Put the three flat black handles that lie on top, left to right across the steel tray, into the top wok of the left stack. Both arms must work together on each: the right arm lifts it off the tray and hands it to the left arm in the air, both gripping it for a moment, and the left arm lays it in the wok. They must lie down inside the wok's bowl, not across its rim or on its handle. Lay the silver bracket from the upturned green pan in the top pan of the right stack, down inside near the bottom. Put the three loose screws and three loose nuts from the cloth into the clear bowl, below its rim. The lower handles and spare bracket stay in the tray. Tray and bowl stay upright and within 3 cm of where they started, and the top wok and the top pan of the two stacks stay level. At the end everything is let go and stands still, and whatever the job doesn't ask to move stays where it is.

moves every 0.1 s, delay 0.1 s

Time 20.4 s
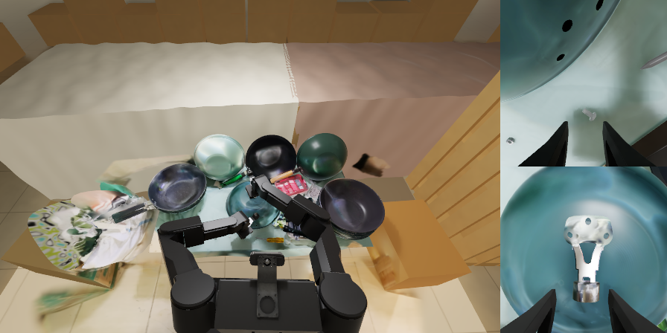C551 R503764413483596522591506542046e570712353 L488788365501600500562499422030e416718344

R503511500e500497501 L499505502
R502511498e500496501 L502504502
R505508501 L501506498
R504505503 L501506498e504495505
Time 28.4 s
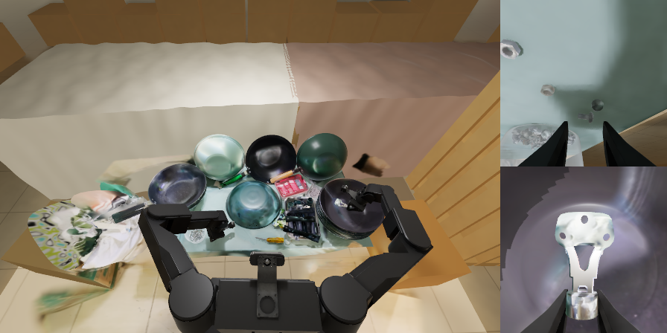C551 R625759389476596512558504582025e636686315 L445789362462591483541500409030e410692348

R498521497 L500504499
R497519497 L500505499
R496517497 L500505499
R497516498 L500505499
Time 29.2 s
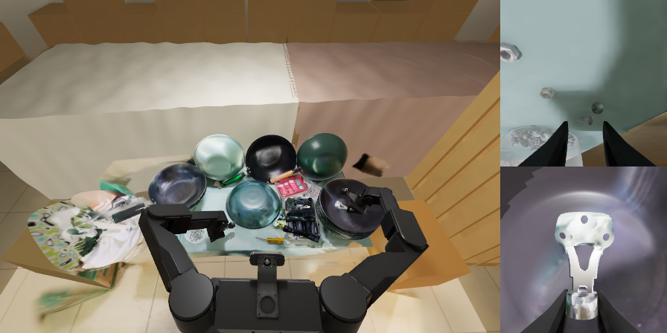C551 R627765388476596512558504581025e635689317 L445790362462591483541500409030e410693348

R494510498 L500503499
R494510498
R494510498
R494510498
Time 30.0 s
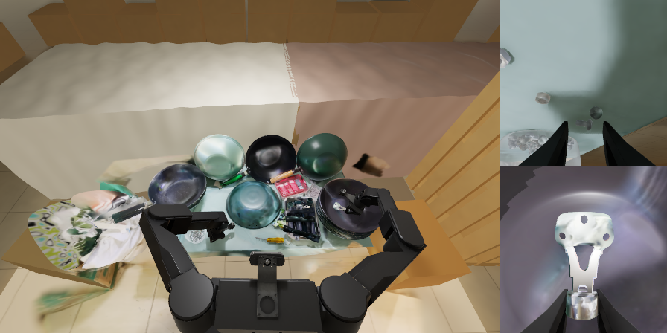C551 R626768388476596510557506582025e634690318 L445791362461591483541500409030e410694348

hold
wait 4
R500500499500500499519
R500500499500500500519 L501501500
R496486498500499500517 L501500500500500500469
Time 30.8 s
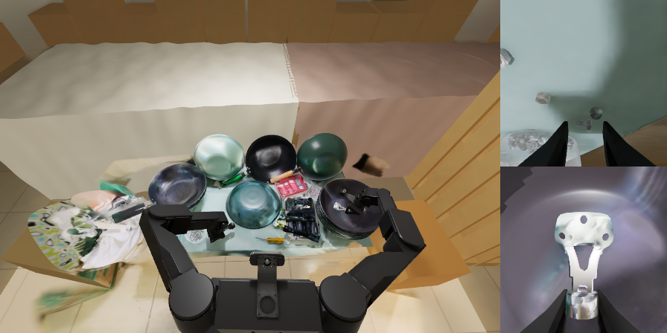C551 R626768388476597510558506582032e634690318 L445791362461591483541500409030e410694348

R493471497 L501500500500500499469
R493471498 L500500500500500500484
R498463500503500500500 L501495501500500500488
R496460498 L503490502500500500488
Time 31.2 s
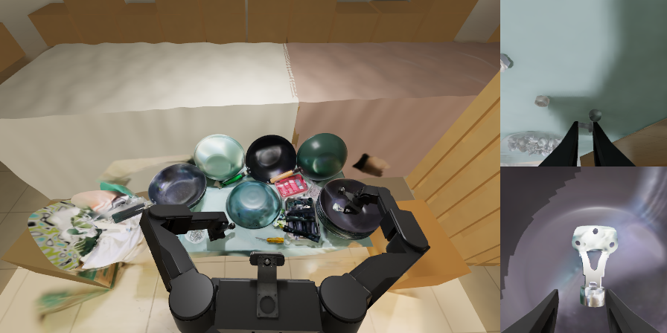C551 R622762387475597508557508582042e636688315 L446791362462591483540500409012e410694348

R493456497503499499500 L506486503500500499488
R494466499503499500500 L507487504
R487469494502498499500 L508477506
R480468490 L509469505
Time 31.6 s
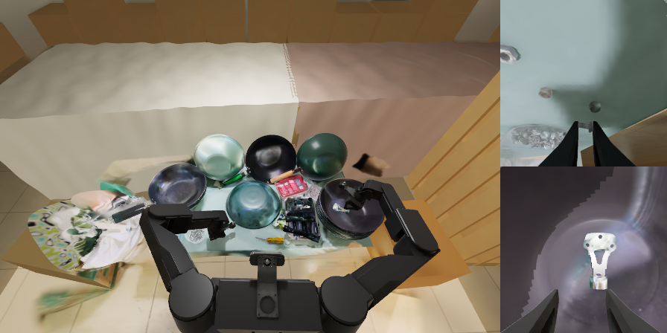C551 R619750386476597509558507581042e638683311 L446788362460590482541500409012e410692348

R471469487502495497500 L508463506
R468476487502493495500 L504464505
R465487484500492496500 L495473503502500497490e490474494
R465491484500493496500 L491481503502501495490e488476492
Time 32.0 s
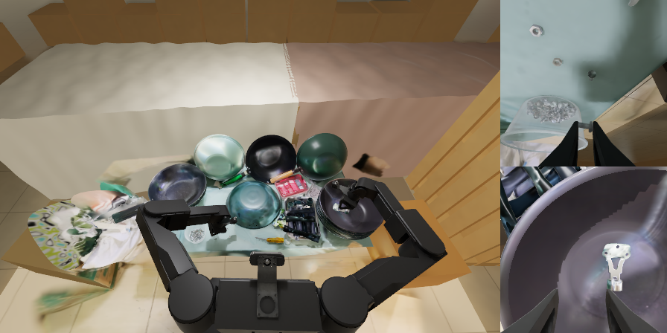C551 R608743382481598507555505584042e640680309 L449777364462591483540500408012e408686347

R466492485501494496500 L486487501502503494490
R463492484501493496500 L487492499503503492490
R464493485501493495500 L485493499504503492490
R462493486501492496500 L486492502504503491490
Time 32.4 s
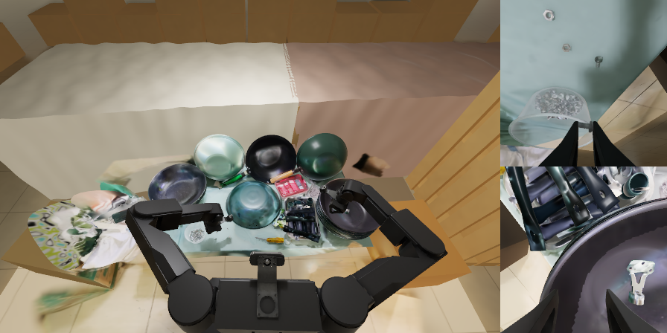C551 R596742377486599504551503586042e639679309 L444774364470595487536499407012e402681343

R459493486500492496500e491487515 L485492503504503491490
R460493486500492496500e489484517 L483493504504503491490
R462494486501492495500 L483493506505502491490e476500475
R462498485500492495500 L482493507505501492490e477502474
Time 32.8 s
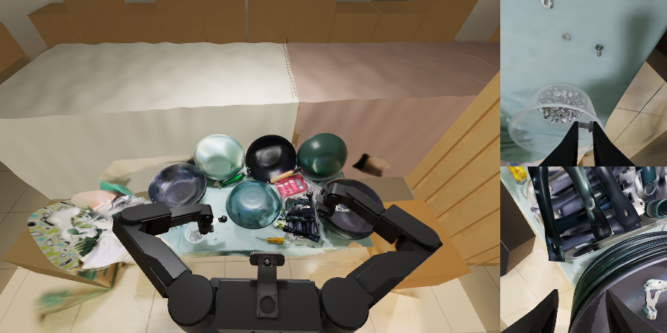C551 R582742372492600502545501589042e636677315 L439773365483598493528498404012e394679336

R464504484499491495500 L483499504504501491490
R465508486500491495500e480490524 L482503501503502492490
R472518486500494496500e481492522 L484503502503501492490
R479520489500496497500 L484505503503500493490
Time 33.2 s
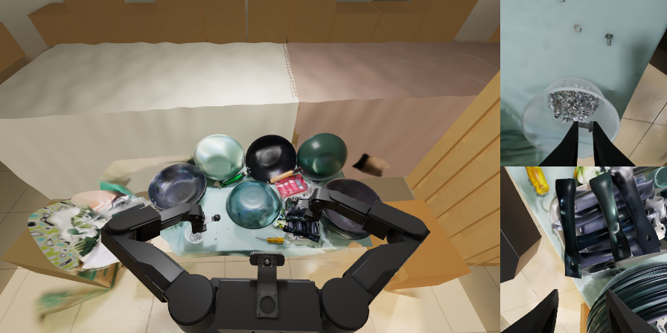C551 R568747368498600500538500593042e631677323 L434773366496600498523499403012e387679329

R486526492 L486510501501499497490
R491533492 L487514501
R496538489497500499500 L493515500
R498531493e492509508 L495514500
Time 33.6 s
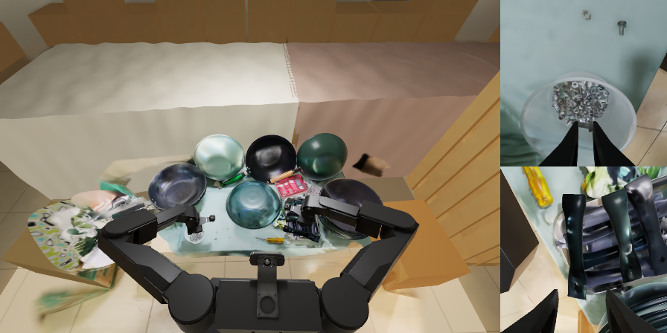C551 R562757366499600502535499594042e626680329 L430777367501600501523500403012e386681326

R500523498e493504507 L498512500
R502512500 L500507500
R502510500 L500506499
R502513499 L499506500
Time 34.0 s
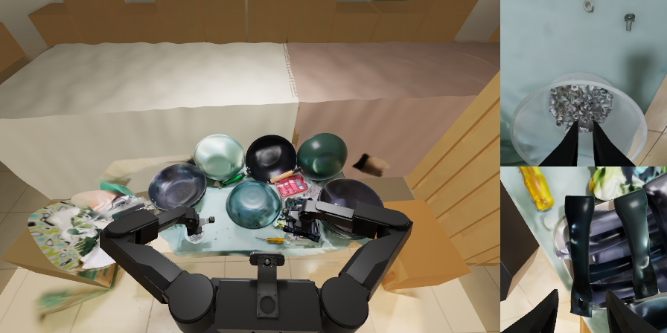C551 R561765365499600501535499594042e624683331 L429781367501600500524500403012e386683327

R501515497 L499507499e500507499
R501512497 L499506499e499507499
R501510499 L500504500
R501510499 L499502503
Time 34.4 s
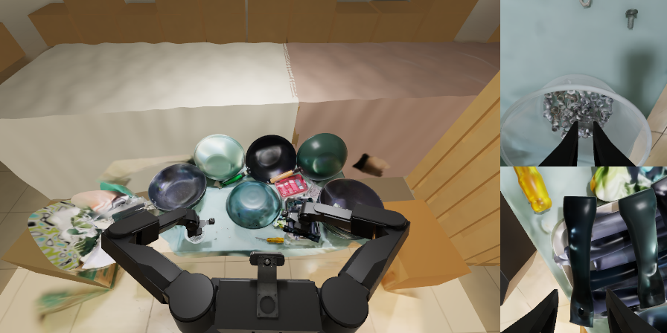C551 R561769365499600501535499594042e623685332 L428784367500600500524500403012e386685327

R501510498 L500502502
R501510497 L501504501
R502507498 L502502501
R502504499
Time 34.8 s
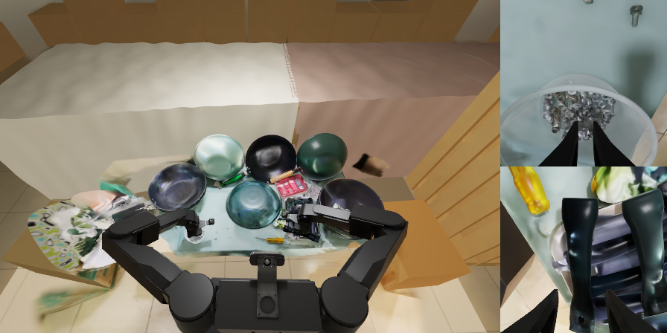C551 R560771365499600501535499594042e622686333 L428785367500600500524500403012e386685327

R502502499
R502502499 L501499502
R501502499 L501499502
R501502499
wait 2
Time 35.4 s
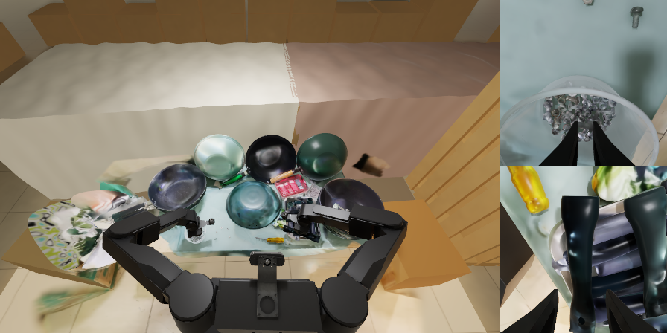C551 R561772365499600501536500593042e622686333 L428785367500600500524500403012e387686327

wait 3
L500499500500500500514
L500498500500500500511
L501482500500500499509
L503467500
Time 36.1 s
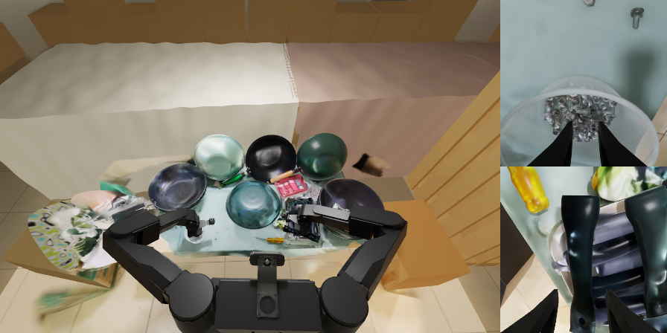C551 R561772365500600501536500593042e622686333 L428784367500600499524499403022e386685327

L515462503502503499500
L525468502502505499500
L535485496500508498500
L541493497501510498500
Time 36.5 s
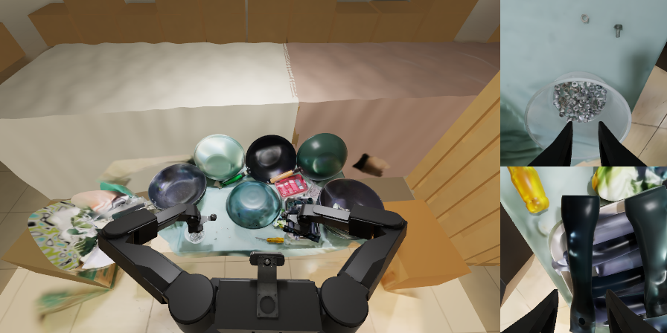C551 R561772365500600501536500593042e622686333 L433774367499600500522500402022e386681327

L541499497500510499500
L539502496500510499500e514512517
L536506497500508500500e515515516
L535512493499506499500
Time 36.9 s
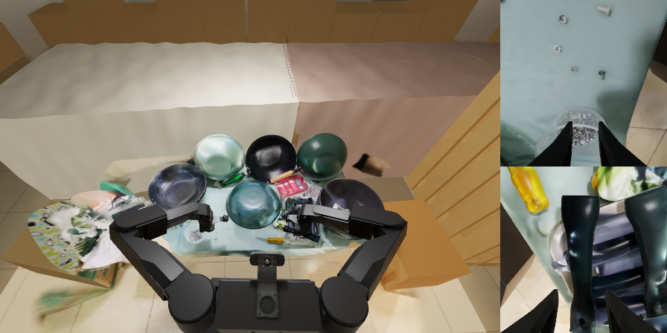C551 R561772365500600501536500593042e622686333 L448773368500600501510501401022e392683334

L534515493499506499505
L533516494499506499505
L532517494499506500506
L527517495499505500500
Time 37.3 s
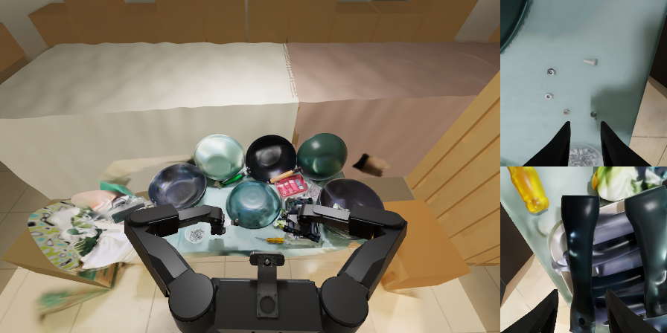C551 R561772365500600501536500593042e622686333 L461779366501600500503500400027e399689340

L516512496499503500500
L508513498
L506515499500501501500
L507516498
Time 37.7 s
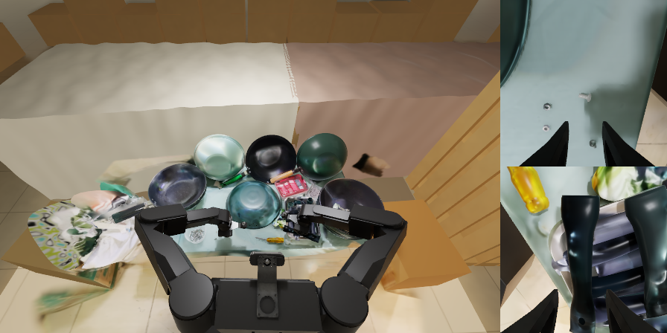C551 R561772365500600501536500593042e622686333 L468783366501600501500501400029e405693344

L506512496499502501500
L500510497
L498511497e500510498
L497512497e500511498
